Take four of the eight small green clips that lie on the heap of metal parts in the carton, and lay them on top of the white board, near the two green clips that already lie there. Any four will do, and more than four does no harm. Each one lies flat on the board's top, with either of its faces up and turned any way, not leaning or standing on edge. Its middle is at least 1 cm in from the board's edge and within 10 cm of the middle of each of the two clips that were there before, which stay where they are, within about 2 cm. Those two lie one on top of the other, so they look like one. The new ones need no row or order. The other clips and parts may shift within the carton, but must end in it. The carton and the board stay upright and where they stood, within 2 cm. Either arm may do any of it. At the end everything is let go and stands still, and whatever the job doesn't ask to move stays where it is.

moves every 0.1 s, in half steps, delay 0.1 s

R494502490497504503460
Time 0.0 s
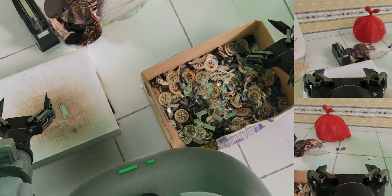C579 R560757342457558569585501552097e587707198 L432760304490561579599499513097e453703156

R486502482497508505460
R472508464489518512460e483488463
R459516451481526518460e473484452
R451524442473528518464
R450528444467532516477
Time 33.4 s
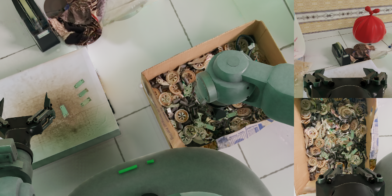C579 R543784300498600499535500406019e621685265 L432760304490561579599499513097e453703156

R586582501501508496500e513524423
R555586503500506498500
R525572506
R521564499
R511542499e484528473
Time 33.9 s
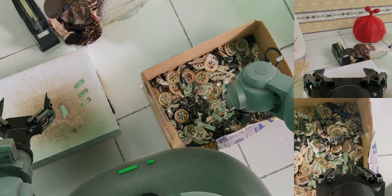C579 R556803300499600500532500405019e624688254 L432760304490561579599499513097e453703156

R507528496e486524474
R500510502
R500502506
R501500504
hold
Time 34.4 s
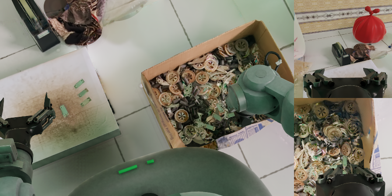C579 R557807300499600499532500405019e622691251 L432760304490561579599499513097e453703156

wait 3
R503504503
R505510505
R505508505
R501510504
R501512504
R501510502
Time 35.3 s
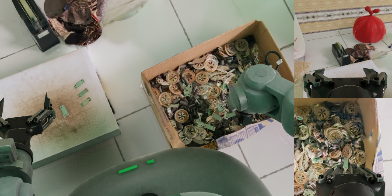C579 R558810301499600499532500405019e621692251 L432760304490561579599499513097e453703156

R502508500
R500508500e492510490
R498504500e494508490
R497502497
hold
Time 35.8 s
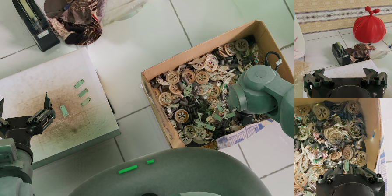C579 R558811301499600500532500405019e620693250 L432760304490561579599499513097e453703156

hold
hold
R500500500500500500487
R500500500500500500487
R500500500500500500492
hold
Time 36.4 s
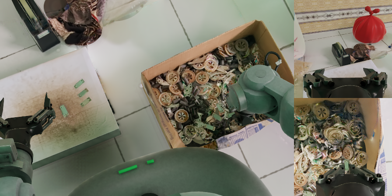C579 R558811301499600500532500405009e621693250 L432760304490561579599499513097e453703156

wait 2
R496486499
R492470500
R483428502500498500491
R476398504502496500491
R448382510503490503491e509486513
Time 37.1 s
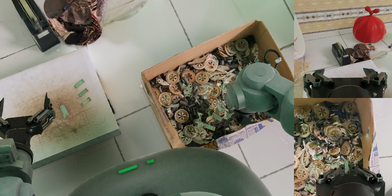C579 R555799300500600499533499406009e621692252 L432760304490561579599499513097e453703156

R429384505501486502491e492500523
R389412505500484506491
R368444502500480506491
R354476490499480504491
R350492491499480504491
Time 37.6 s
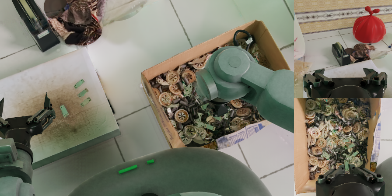C579 R530780301499600499546500411009e611695261 L432760304490561579599499513097e453703156

R350502489497478505491
R354502490497478503491
R355502493498480501491
R352500492497482503491
R355502493499486504491
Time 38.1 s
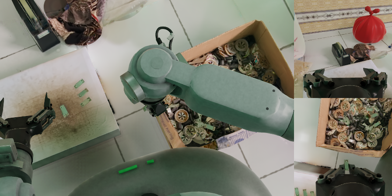C579 R494780301496600497560500420009e583704274 L432760304490561579599499513097e453703156

R360502492500486502491
R378510492498492500491e388492534
R392516494e400486529
R433536498
R458548494
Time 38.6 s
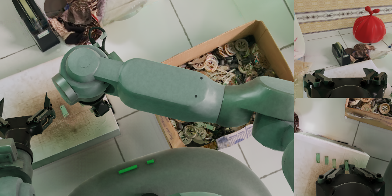C579 R466783300495600496564500424009e559703281 L432760304490561579599499513097e453703156

R484542496
R494528492e493492511
R497514495e500490516
R505506505
R507504504
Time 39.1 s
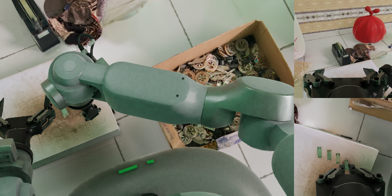C579 R463789299495600496565500424009e554703281 L432760304490561579599499513097e453703156

R503502503
R503500503
hold
hold
hold
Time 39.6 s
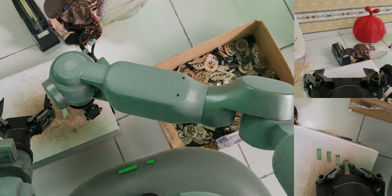C579 R464790299496600496564500424009e554703281 L432760304490561579599499513097e453703156

hold
R500500500500500500514
R500498500500500500510
R504486501500500500508
R506474501e516482527
R529448509e541472541
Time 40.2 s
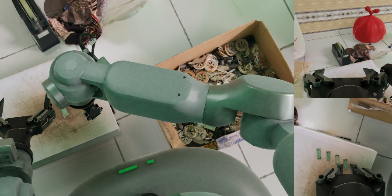C579 R464787299496600495564499423019e558701283 L432760304490561579599499513097e453703156

R555430520
R590448529
R609470535
R615488535
R602494530
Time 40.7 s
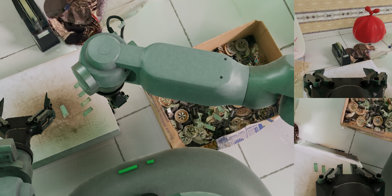C579 R485776305496600496565500424019e574696289 L432760304490561579599499513097e453703156

R569496519e568474509
R546498514e546472514
R523498508
R508500502
R498500500
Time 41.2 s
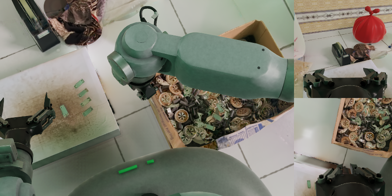C579 R495775308496600496564500423019e586692290 L432760304490561579599499513097e453703156

hold
hold
hold
hold
hold
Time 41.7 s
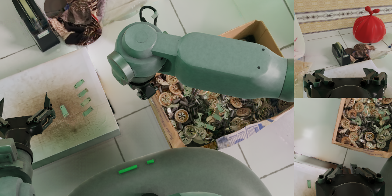C579 R495775308496600496564500424019e586691290 L432760304490561579599499513097e453703156

hold
hold
hold
hold
hold
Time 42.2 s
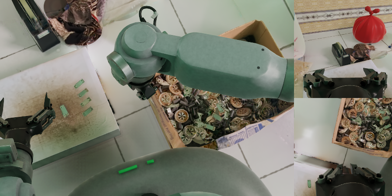C579 R495775308496600496564500424019e586692290 L432760304490561579599499513097e453703156

hold
hold
hold
hold
hold
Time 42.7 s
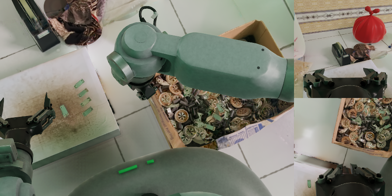C579 R495775308496600496564500424019e586692290 L432760304490561579599499513097e453703156

done
